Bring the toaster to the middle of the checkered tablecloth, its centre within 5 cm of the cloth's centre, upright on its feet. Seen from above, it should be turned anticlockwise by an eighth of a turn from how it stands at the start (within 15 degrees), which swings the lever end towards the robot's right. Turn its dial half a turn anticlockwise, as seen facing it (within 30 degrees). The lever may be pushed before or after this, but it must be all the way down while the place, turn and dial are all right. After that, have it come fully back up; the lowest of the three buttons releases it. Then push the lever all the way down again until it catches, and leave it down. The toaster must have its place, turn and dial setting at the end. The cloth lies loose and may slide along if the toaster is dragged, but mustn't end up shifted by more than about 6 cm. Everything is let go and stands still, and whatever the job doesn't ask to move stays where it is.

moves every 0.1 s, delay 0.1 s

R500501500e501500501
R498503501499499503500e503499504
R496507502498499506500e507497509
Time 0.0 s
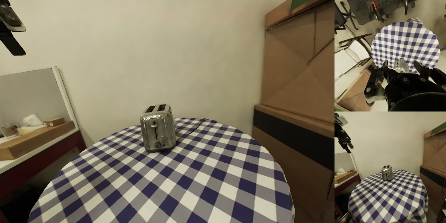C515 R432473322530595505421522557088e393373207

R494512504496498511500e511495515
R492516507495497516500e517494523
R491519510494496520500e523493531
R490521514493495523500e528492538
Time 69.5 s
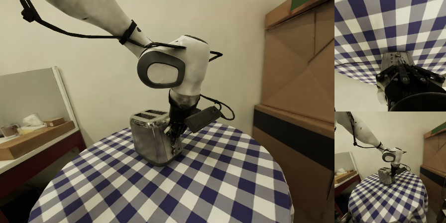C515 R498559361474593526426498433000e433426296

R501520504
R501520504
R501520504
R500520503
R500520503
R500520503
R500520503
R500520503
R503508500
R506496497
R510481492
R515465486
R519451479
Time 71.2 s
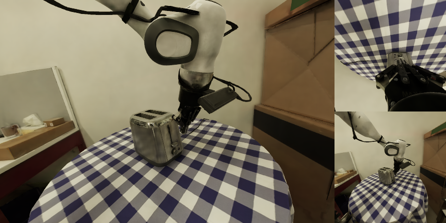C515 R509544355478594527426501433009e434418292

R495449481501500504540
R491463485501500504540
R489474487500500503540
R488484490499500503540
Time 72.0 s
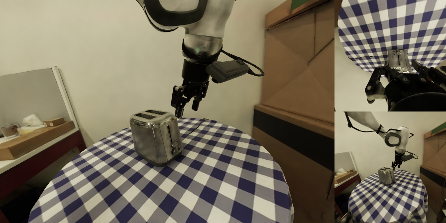C515 R512529351477593528426502433084e433409287

R491492494500500503500
R492492495
R494493497
R496496498
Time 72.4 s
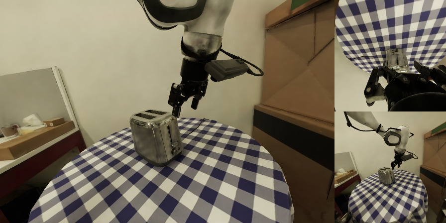C515 R510527350475593528426500433088e432408287

R498498499
hold
hold
R501502501
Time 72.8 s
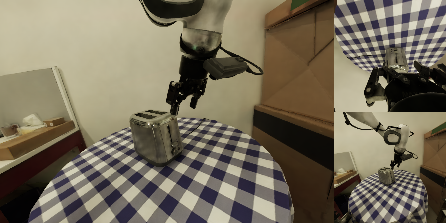C515 R509526349474592528426500433088e432406286

R502501501
R502501501
R502501501
R502501501
R502501501
R502501501
R502501501
R502501501
R502501501
R502501501
R502501501
R502501501
R502502501
R502502500
R501502500
R501502500
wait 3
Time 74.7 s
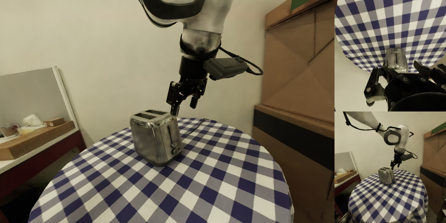C515 R509527349475593528426500433088e432407286

hold
hold
hold
hold
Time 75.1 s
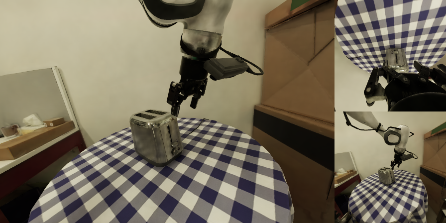C515 R510527349475593528426500433088e432407286

hold
hold
hold
hold
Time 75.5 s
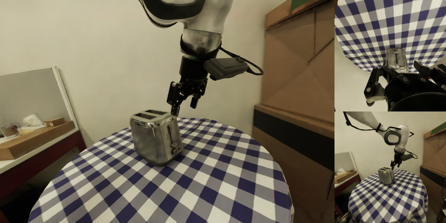C515 R510527349475593528426500433088e432407286

hold
hold
hold
hold
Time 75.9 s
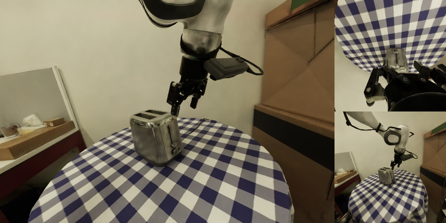C515 R510527349475593528426500433088e432407286

done
